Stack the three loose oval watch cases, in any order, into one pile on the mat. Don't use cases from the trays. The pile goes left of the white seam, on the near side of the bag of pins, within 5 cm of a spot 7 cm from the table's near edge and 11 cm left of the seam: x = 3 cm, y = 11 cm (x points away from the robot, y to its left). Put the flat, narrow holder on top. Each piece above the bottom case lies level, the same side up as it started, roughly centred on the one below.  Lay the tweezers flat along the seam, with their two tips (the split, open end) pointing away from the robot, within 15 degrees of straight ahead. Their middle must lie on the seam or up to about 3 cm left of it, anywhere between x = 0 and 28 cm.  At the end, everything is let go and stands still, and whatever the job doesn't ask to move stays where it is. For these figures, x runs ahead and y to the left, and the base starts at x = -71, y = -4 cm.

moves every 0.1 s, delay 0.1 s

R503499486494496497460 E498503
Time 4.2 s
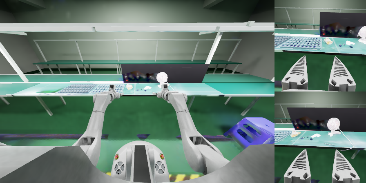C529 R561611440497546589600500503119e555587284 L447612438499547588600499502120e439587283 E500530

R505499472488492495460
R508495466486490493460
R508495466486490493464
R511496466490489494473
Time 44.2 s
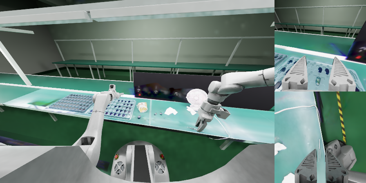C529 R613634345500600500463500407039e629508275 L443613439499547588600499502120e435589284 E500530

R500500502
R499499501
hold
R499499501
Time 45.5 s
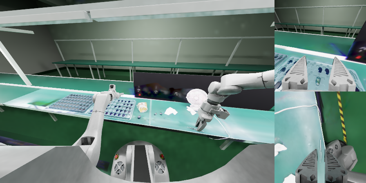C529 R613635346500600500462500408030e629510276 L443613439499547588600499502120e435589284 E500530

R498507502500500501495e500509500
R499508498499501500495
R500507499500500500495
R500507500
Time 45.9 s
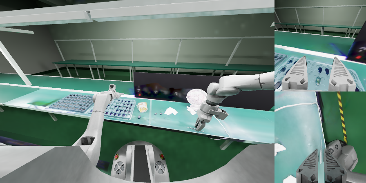C529 R612637347500600500462500408023e629512276 L443613439499547588600499502120e435589284 E500530

R499505499
R499503500
R499502501
R499501501
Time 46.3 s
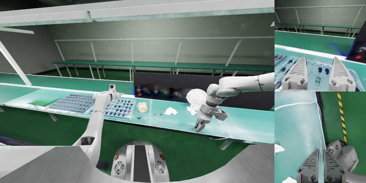C529 R613639346500600500462500408022e629513276 L443613439499547588600499502120e435589284 E500530

R498500502
R498500502
R499500502
hold
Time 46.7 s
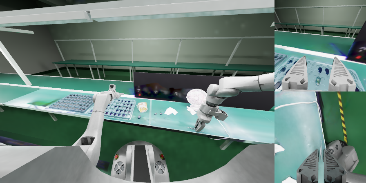C529 R612639346500600500462500407022e629513276 L443613439499547588600499502120e435589284 E500530

hold
hold
hold
R499500500500500500478
R500500500500500500478
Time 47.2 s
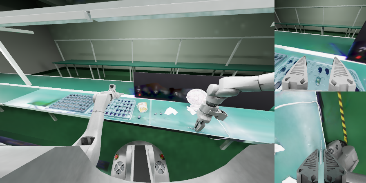C529 R612639347500600500462500407006e629513276 L443613439499547588600499502120e435589284 E500530

R500500499500500500495
R500500499500500500495
R500494499500500500495
R501488499
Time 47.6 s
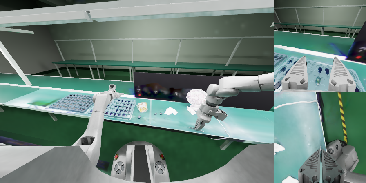C529 R612638347499600501462500407006e629512277 L443613439499547588600499502120e435589284 E500530

R491488504499508500495
R479491509500516499495
R473497508499517499495
R473502503497514499495
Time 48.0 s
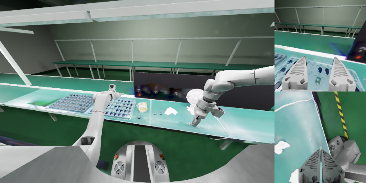C529 R603632352498600502447501415006e627512282 L443613439499547588600499502120e435589284 E500530

R476502504497512498495
R475503504498512498495
R473502506498513499495
R475503506498512499495
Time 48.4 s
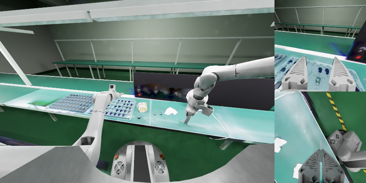C529 R590631356498600502432500427006e622513293 L443613439499547588600499502120e435589284 E500530

R475503507498512498495
R472503508498513498495e480495528
R474502509499512499495e480491525
R473499515501511499495
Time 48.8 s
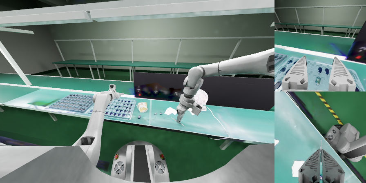C529 R576632360499600500418499443006e613513304 L443613439499547588600499502120e435589284 E500530

R471498517501512499495
R471500515500511499495
R470501515500512499495
R468501515500513499495
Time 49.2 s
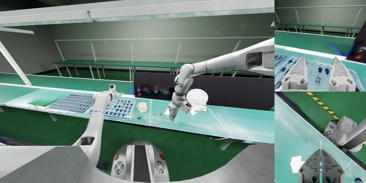C529 R565631365499600500410499456006e606512311 L443613439499547588600499502120e435589284 E500530

R471502514500511499495
R473503514500511499495
R471504514500513499495
R473504513500512499495
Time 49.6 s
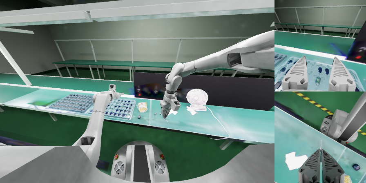C529 R551631371499600500404499474006e597512318 L443613439499547588600499502120e435589284 E500530

R472505513500512499495
R471506513500513499495
R473506512500512499495
R476507511500512499495
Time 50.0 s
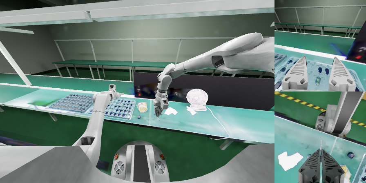C529 R539632376499600500400499491006e588513322 L443613439499547588600499502120e435589284 E500530

R478507510500511499495
R480507509500509499495
R482505508500508500495
R487506505500508500495
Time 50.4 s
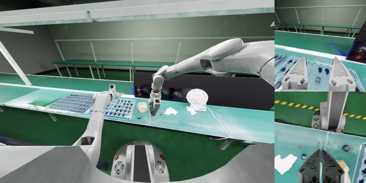C529 R531634380500600500400500506006e582516325 L443613439499547588600499502120e435589284 E500530

R491507504500509500495
R492506503500508500495
R494505503500506500495
R494504503500506500495
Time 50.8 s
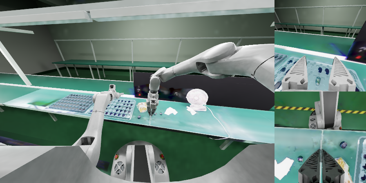C529 R528636381500600500401500516005e579518326 L443613439499547588600499502120e435589284 E500530

R496503502500504500495
R498504501
R499506500
R499506500
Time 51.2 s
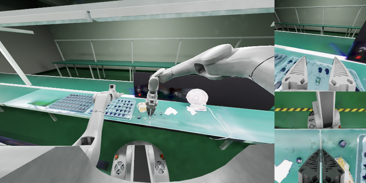C529 R527638381500600500402500520005e579520326 L443613439499547588600499502120e435589284 E500530

R500504501
R501502502
hold
hold
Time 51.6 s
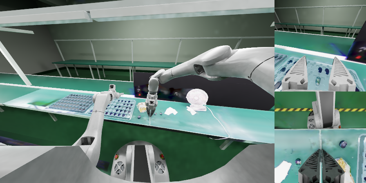C529 R527638381500600500402500520005e578520326 L443613439499547588600499502120e435589284 E500530

hold
R500500501501500499533
R500500501501500499533
R501492500500500500523
R501484501
R509483502500497500500
